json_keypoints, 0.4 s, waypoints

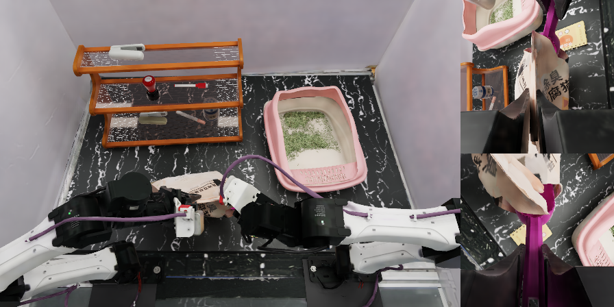R 103 -42 213, 58 46 -67, 79 -52 32, 20. L 105 92 271, 30 -84 -46, -83 1 -56, 7. Camera -166 10 934, 51 1 -86, 0 -100 -1
{"right": {"points": [34.1, -97.2, 293.6, 87.3, -31.2, 206.3, 119.3, -52.1, 219.3]}, "left": {"points": [69.0, 192.3, 326.4, 94.0, 92.2, 263.6, 116.0, 91.9, 278.6]}}

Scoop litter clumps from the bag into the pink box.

{"right": {"points": [51.4, -136.5, 278.3, 105.1, -61.2, 201.2, 121.4, -72.2, 204.4]}, "left": {"points": [94.6, 140.3, 346.4, 116.3, 53.2, 266.1, 133.6, 50.7, 276.0]}}
